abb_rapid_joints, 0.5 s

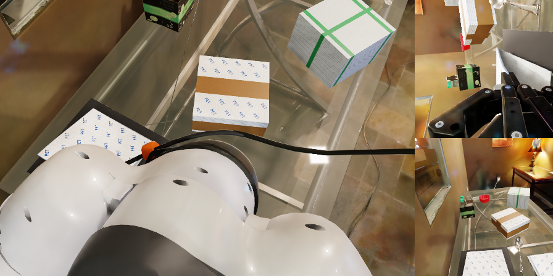R joints 32 54 44 -113 -92 69 71, 378 373 83, 80 -55 -24, -20 14 -97, 3. Camera 151 201 801, 45 -6 -89, -3 -100 6
MoveAbsJ [32.1,53.9,43.8,-112.9,-92.5,68.9,71.0], vmax, fine, tool0;
g_MoveTo 2.5;

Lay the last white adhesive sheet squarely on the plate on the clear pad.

g_MoveTo 27.8;
